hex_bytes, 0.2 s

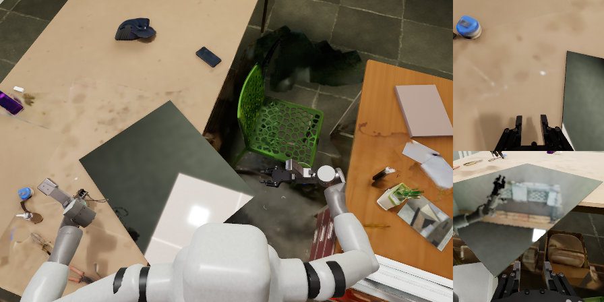R 153 1133 380, -93 37 10, 11 1 99, 35. L -622 1119 295, -48 74 47, 61 -10 79, 27. Camera 1192, 0 91 40, 100 0 0

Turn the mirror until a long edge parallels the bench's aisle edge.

7C88098CA89180E7BA8D474892B7BC7A4844851AD0
